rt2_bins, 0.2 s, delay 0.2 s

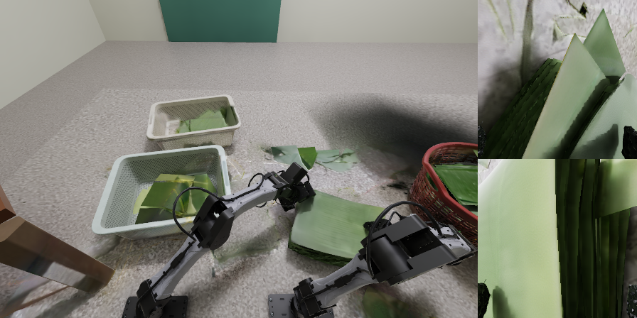R 202 -526 91, 67 28 -69, -36 -69 -63, 94. L 354 -304 77, 19 -61 -77, 15 -76 63, 94. Camera -120 -42 820, 69 0 -72, -1 -100 -1

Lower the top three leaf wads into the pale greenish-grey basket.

0 128 128 128 128 128 128 0 128 128 128 127 128 128 1
